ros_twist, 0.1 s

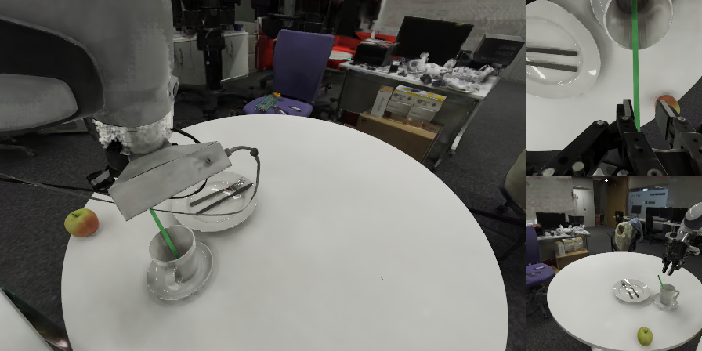R 392 -82 233, 11 41 -91, -97 25 0, 29. Camera 238 -402 511, 68 37 -63, 50 -87 3

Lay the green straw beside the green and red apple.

twist: {linear: {x: 0.011, y: 0.037, z: -0.083}, angular: {x: 0.00, y: 0.00, z: 0.00}}
gripper: {position: 0.030}
